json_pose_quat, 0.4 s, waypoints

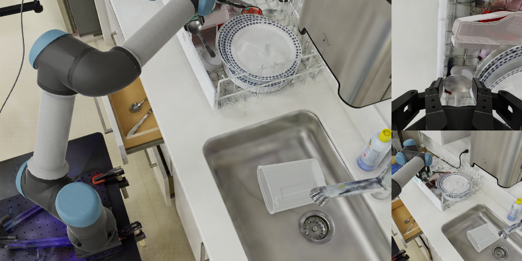R 518 484 181, 15 -19 -97, 99 10 13, 43. Camera 132 -587 1419, 17 47 -86, 94 -34 0
{"arm": {"position": [0.518, 0.484, 0.181], "rotation": [0.122, 0.672, 0.730, -0.021], "gripper": 0.043}}

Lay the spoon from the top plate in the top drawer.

{"arm": {"position": [0.362, 0.541, 0.180], "rotation": [0.092, 0.619, 0.778, -0.058], "gripper": 0.003}}
